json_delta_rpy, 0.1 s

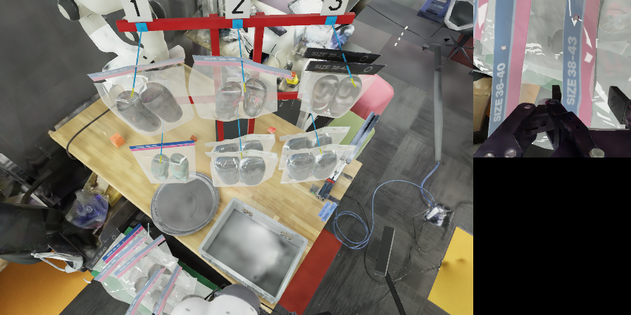R 307 429 23, 62 30 -73, -34 -73 -59, 53. Camera 190 140 1439, 49 -12 -86, -22 -98 1

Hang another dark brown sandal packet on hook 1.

{"arm": {"position": {"x": 4.4, "y": 1.6, "z": -5.8}, "grip": 0.60}}
